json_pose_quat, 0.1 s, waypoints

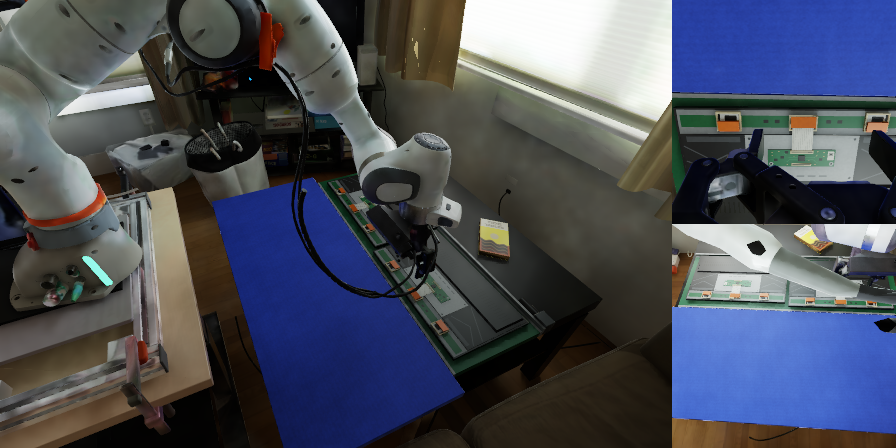R 647 -158 190, 0 -1 -100, 0 100 -1, 89. Camera 236 -642 856, 30 69 -66, 92 -40 0
{"arm": {"position": [0.647, -0.158, 0.190], "rotation": [0.002, 0.002, -1.000, 0.003], "gripper": 0.089}}

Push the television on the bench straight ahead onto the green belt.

{"arm": {"position": [0.649, -0.158, 0.190], "rotation": [-0.003, 0.002, -1.000, 0.002]}}
